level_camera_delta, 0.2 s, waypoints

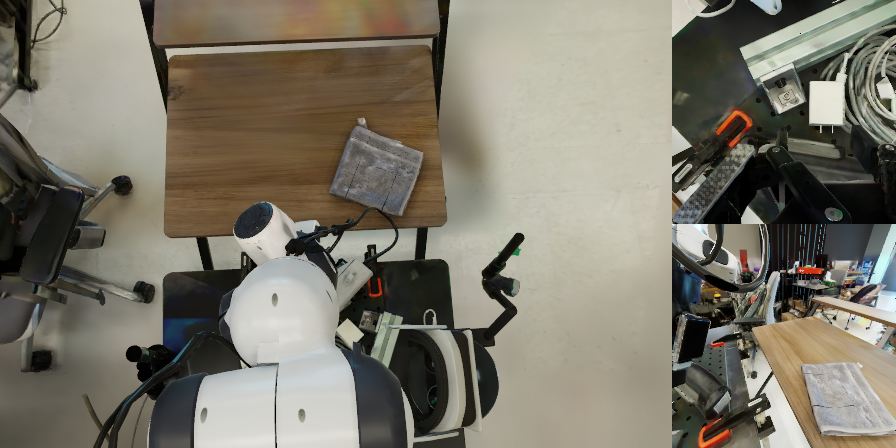R -2 1162 130, 38 88 -28, -67 5 -74, 56. Camera 1297, -1 97 25, 100 1 0

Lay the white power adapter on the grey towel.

R498510474497499498500
